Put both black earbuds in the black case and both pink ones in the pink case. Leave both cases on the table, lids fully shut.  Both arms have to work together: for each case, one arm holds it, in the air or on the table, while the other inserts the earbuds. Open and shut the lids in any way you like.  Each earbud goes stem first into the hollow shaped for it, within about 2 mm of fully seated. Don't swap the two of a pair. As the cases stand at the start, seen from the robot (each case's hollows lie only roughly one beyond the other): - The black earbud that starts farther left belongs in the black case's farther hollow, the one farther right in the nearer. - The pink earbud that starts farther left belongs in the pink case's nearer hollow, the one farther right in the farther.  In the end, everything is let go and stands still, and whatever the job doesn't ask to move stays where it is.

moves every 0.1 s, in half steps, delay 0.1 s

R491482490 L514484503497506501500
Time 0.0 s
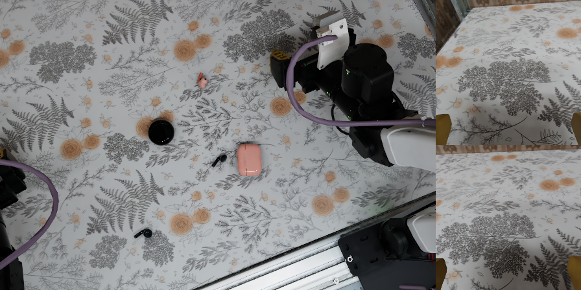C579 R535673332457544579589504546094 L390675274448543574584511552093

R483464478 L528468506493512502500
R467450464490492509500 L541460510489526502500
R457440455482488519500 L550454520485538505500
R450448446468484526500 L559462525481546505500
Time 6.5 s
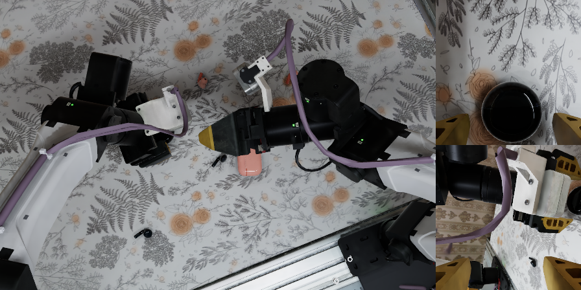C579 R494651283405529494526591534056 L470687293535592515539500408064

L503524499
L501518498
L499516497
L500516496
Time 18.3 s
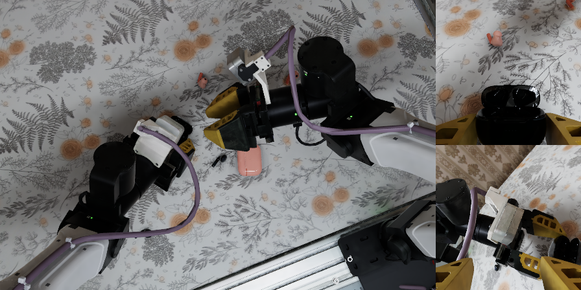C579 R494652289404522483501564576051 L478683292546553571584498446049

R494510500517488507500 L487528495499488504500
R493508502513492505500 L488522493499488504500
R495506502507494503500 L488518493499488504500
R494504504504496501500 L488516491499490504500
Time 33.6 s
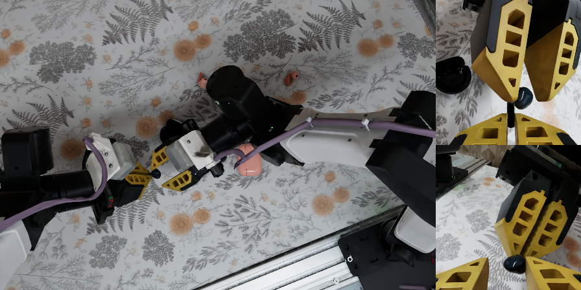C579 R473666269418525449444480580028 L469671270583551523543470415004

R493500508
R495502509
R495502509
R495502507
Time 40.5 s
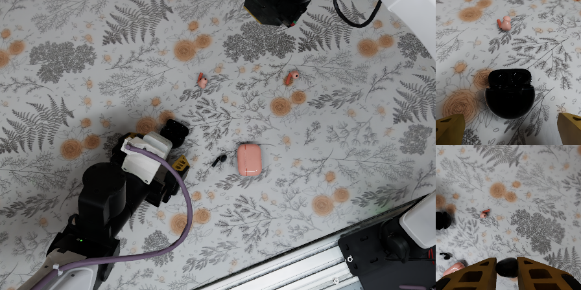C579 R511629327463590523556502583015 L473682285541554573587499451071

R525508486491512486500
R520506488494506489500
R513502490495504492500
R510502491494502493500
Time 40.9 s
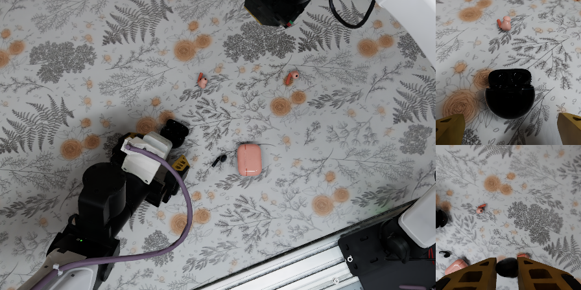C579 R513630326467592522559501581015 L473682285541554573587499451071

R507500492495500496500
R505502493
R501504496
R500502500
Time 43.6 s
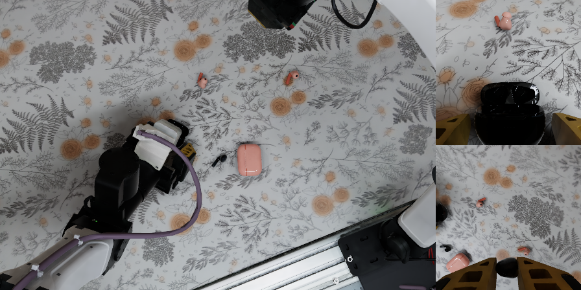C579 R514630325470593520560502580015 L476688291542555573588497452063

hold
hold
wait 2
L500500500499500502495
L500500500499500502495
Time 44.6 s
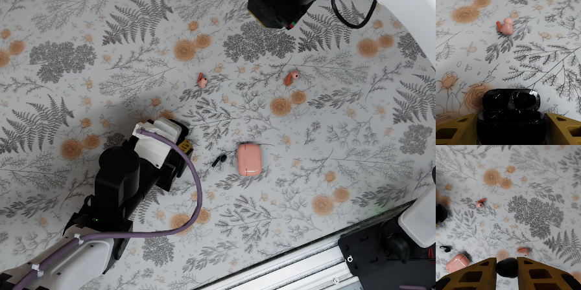C579 R514630325470593520560502580015 L476687292541554573588498452049

L500504496497500501495
L500504496497500501495
R499500502 L504484501497500501495
R497500503 L507464505498500499505
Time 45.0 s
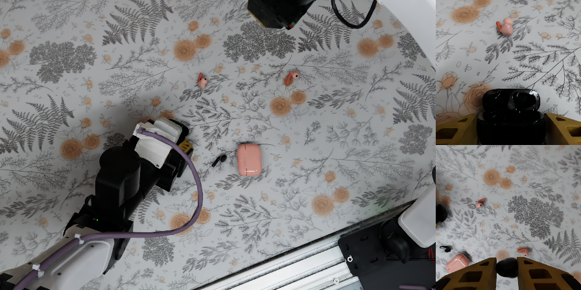C579 R514630325470593521560502580015 L476687292541554573588498452049

R496502505 L521442519507496498500
R495508507 L530420529519492496500
R496512505 L526428527520492497500
R496514505 L527428536526488495500
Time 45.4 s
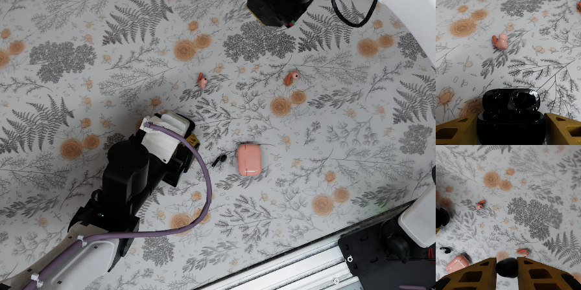C579 R513630326469593521560502580015 L481681295541552575588500453049

R494514504 L528424545532482495500
R496514505 L527424547534484494500
R496518505 L536418557540482492500
R497522503 L536426563540480492500
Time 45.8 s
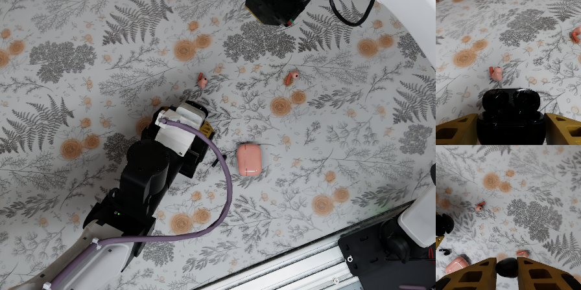C579 R513630326469592522560501580015 L487673299537543583590505457049

R497524503 L533438560537480493500
R497528501 L537434559540480492500
R499532497495502496500 L536428561542478491500
R500534496493502495500 L533430558540480492500
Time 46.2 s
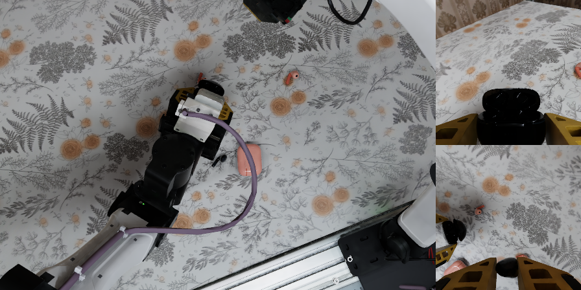C579 R512630327468592523560501580015 L493669306532532589593509464049

R500534496495502496500 L537428559542480491500
R500530496495502496500 L536428561543480493500
R500530494495500496500 L529438552540482496500
R500524494 L528444545540482496500
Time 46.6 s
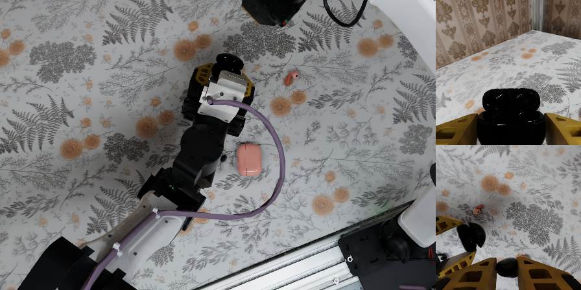C579 R512633328468592522560501580015 L502661317525514596596511474049

R500524494 L522448538537482497500
R501524492 L522450538537484497500
R501522492 L511458526530486499500
R502520490 L507460520529488498500
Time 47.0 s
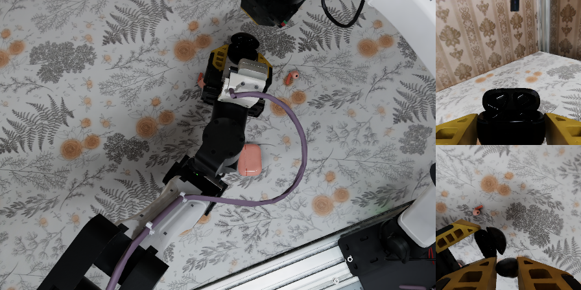C579 R512634328468592522560501580015 L507657322519502598597513481049

R502518490 L506464517529488498500
R502520490 L509468516529488498500
R502520490 L508474512527490498500
R500514489 L505476508522490498500
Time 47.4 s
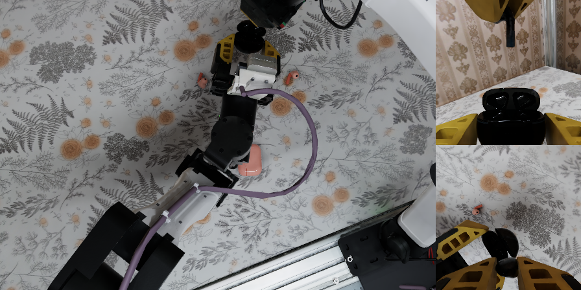C579 R512636328469593521560502580015 L509654325514490599598514487049

R499506491 L502476507520492499500
R499508491 L502476507527488498500
R501508492 L503478508535486499500
R501510492 L502484505532486500500
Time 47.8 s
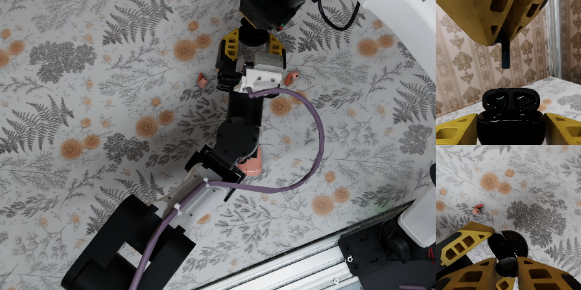C579 R511636328469593521559502580015 L511652327511482598599514492049

R501506492 L499490497523490501500
R501506492 L492482493515494499500
R502504490 L491478495513496499500
R502504490 L493482495509496499500
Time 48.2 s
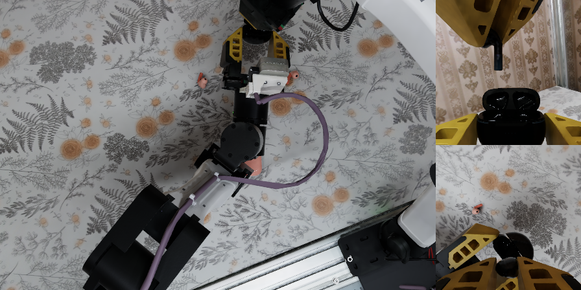C579 R511637328469593521559502580015 L512652328507474596599514497049

R503502493 L494486498509498499500
R504496495 L496492499
R503494497
R503494497 L500506500
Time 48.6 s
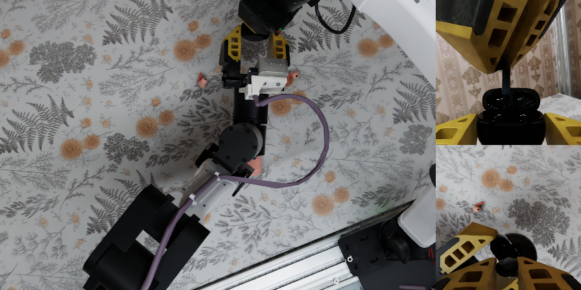C579 R511638327470593520559502581015 L511649327505470595599513499049

R503492499 L499510502
R502490501 L499508502
R502492501 L499504502
R502496501
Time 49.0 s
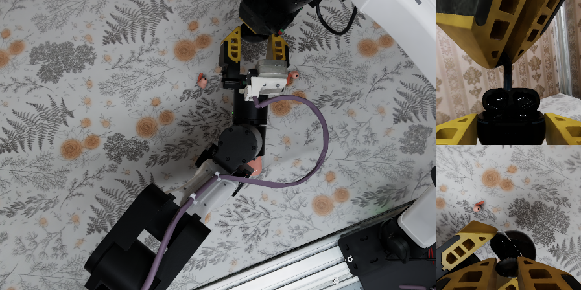C579 R511638327470593520559502581015 L511650327505470595599514499049

hold
hold
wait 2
R501500503501518498500
R501500503499534497500
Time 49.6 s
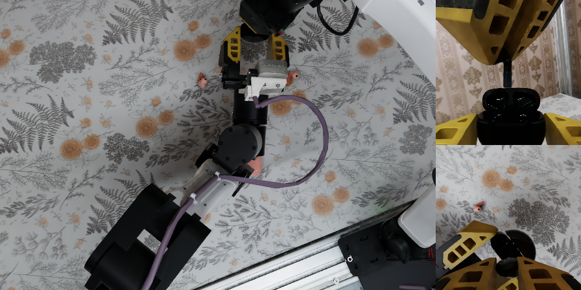C579 R511637326470593520561502580015 L511650327505470595599514499049

R501500503497546497500
R502500505497554497500
R505500508498558495500
R507502509498560495500
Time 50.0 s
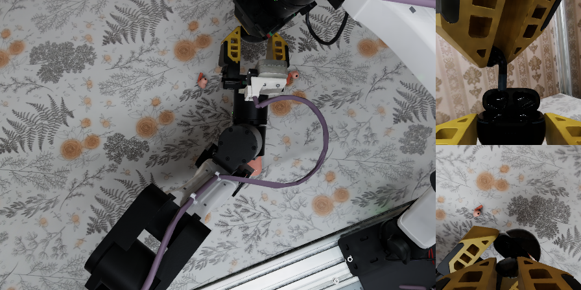C579 R511637326475594525574502567015 L511650327505470595599514499049

R507506509496562494500
R508516507493562491500
R509526505491562490500
R509536505490562487500
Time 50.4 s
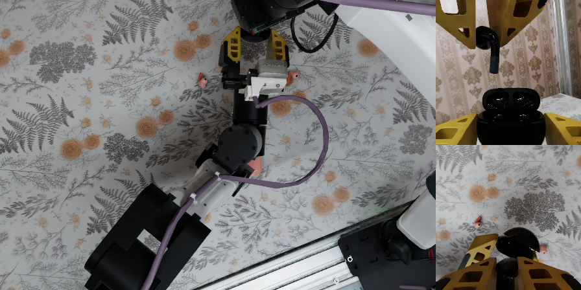C579 R510634326482593533591503541015 L511650327505470595599514499049

R511544504488552487500
R511544504490542487500
R511540504492530488500
R509534504494520489500
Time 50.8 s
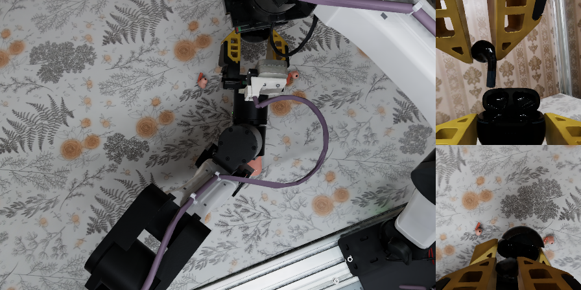C579 R510637326489594534598504521015 L511650327505470595599514499049

R510532502492512486500
R508532501492506486500
R508534501492504486500
R507532503492502486500
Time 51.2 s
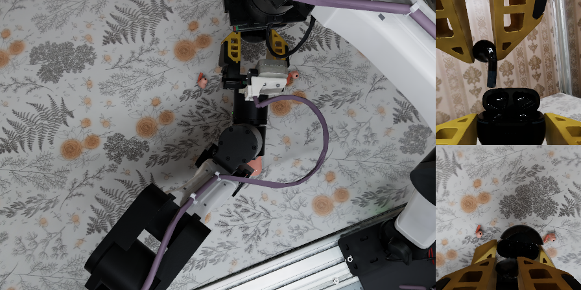C579 R510637326491594534599503516015 L511650327505470595599514499049

R507528503494502489500
R506514502497500492500
hold
R502492501
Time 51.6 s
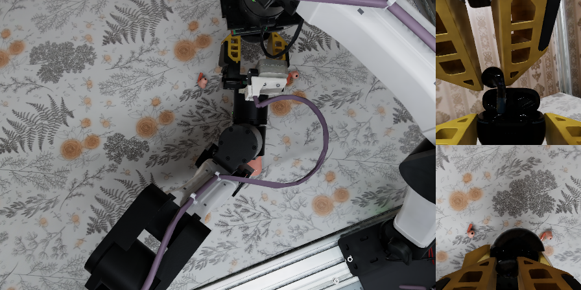C579 R511641326496595531599499515015 L511650327505470595599514499049

R500496500
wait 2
R500502496
R501506492498498499500
R499508491497498497500
R499512491
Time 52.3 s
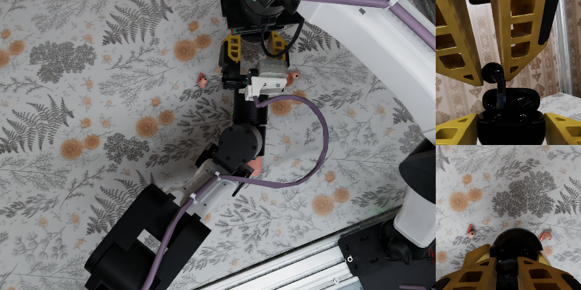C579 R511641327496595531599499516015 L511650327505470595599514499049

R501514492495498496500
R500518494495498496500
R502522494493498495500
R502526494493498495500
R502528494494498493500
R501530496492500493500
R502534494492498493500
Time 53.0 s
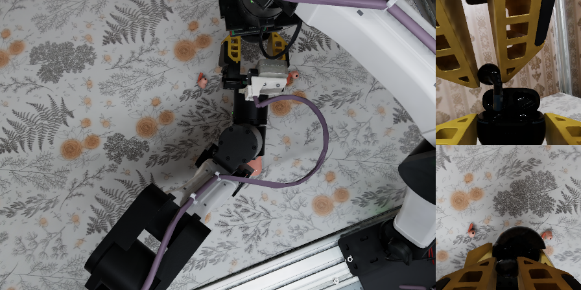C579 R510641326497595531599498516015 L511650327505470595599514499049

R500536494490498492500
R500530494494498493500
R502526494494498493500
R502524494493498495500
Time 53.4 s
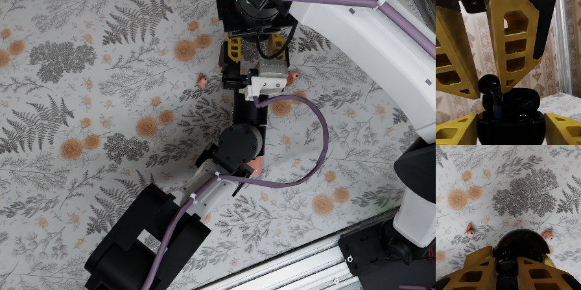C579 R510643326498595530599497516015 L511650327505470595599514499049

R504524495493500495500
R502522494493500495500
R502522494493500495500
R502520494495500496500
R504514495
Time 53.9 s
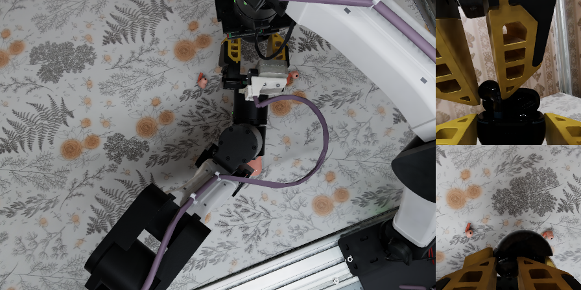C579 R510645326499596529599496517015 L511650327505470595599514499049

R501508496
hold
hold
hold
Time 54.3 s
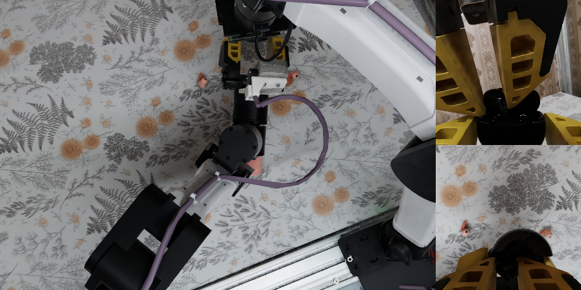C579 R511646326500596528598495517015 L511651327505471595599514499049

R498500499499500502514
R498500499499500502507
hold
R497500497
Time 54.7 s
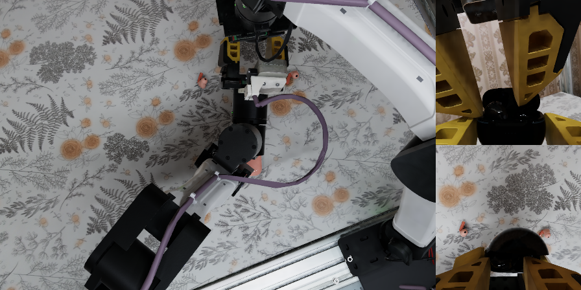C579 R511646326501596528598494516023 L510651327505471595599514499049

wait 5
R500488500
R501476503
R503466503
R503456508
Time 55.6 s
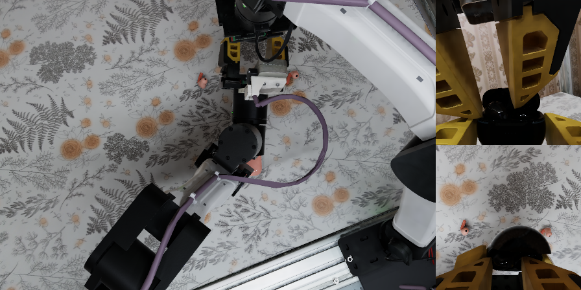C579 R510645325499596527598496517022 L511651327505471595599514499049

R506466507
R509482504
R510492502
R509494505
